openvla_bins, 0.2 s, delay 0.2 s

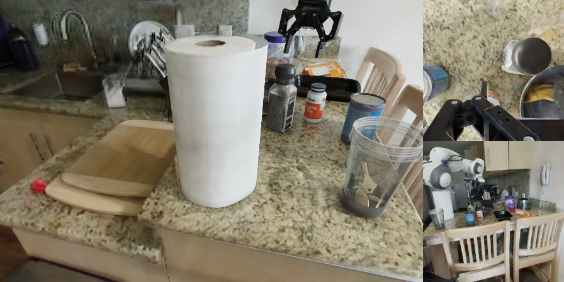R 226 -219 668, -16 94 31, -80 -31 51, 76. Camera 369, -3 -85 -53

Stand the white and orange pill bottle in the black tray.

139 147 142 150 113 110 217
